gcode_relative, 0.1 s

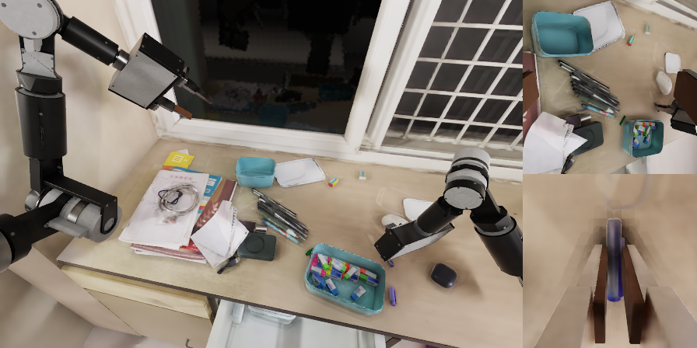R 458 -336 18, 13 4 -99, 33 -94 0, 7. L 667 152 340, 26 -66 -70, -22 -75 63, 74. Base. Camera 134 2 629, 72 0 -69, 0 -100 0

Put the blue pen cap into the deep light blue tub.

T1 G91 G1 X0.0 Y0.0 Z22.9 A0.0 B0.0 C0.0 S0.0
